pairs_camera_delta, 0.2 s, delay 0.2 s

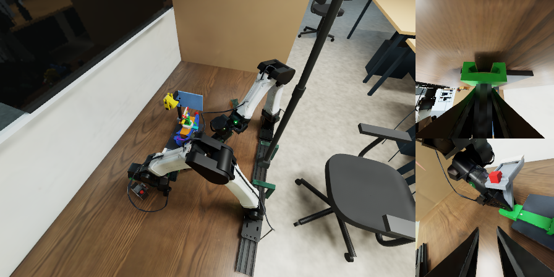R -51 89 767, -74 67 1, -39 -43 82, 29. L -160 130 826, 17 -8 98, -97 -19 16, 22. Camera 782, 0 -62 -79

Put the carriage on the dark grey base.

R: rotation rx=+0.1 ry=+0.1 rz=+0.0 grip=-1 | L: position x=+1 y=-3 z=+2 rotation rx=+0.8 ry=+0.0 rz=+0.1 grip=-12
